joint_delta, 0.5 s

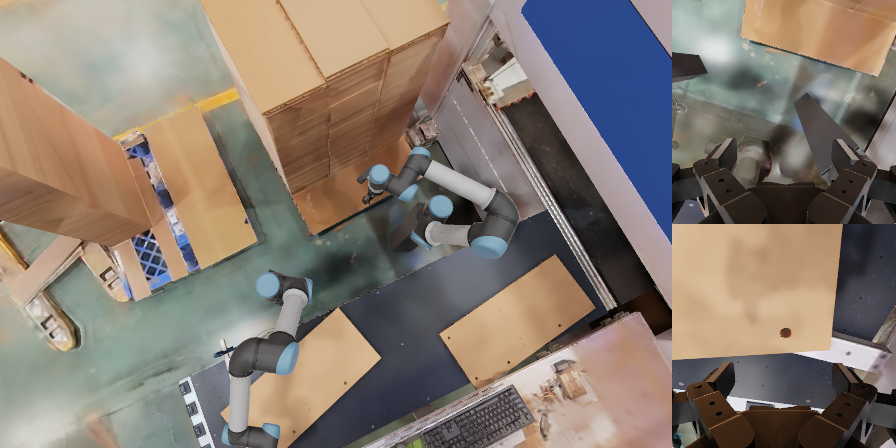R joints -341 -53 82 -135 -104 -138, 682 -797 111, 10 -34 -93, 97 23 2, 85. L joints -205 -116 117 -89 -91 18, -166 169 286, 3 3 -100, -31 95 3, 85. Camera 196 -194 1941, -18 8 -98, 42 91 0

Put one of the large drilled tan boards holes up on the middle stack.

R459551453480512422500
